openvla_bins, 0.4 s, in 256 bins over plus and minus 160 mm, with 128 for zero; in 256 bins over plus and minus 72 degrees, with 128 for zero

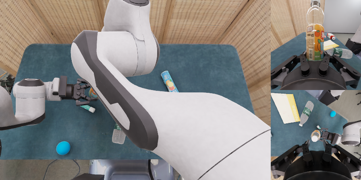R -117 -66 590, -35 37 86, -88 18 -43, 53. L -199 13 779, 95 4 32, 9 93 -36, 56. Camera 857, 0 -36 -93

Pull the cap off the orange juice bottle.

128 134 141 128 125 130 159 128 128 128 128 128 128 52
